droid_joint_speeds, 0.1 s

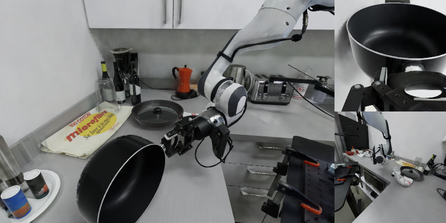R joints -38 44 34 -130 91 124 -88, 519 210 161, 32 93 -17, -8 20 98, 84. Camera 273 527 492, 54 -71 -45, -79 -61 1

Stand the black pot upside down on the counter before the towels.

[-0.07, 0.02, -0.10, -0.13, -0.14, -0.28, -0.77, 0.50]
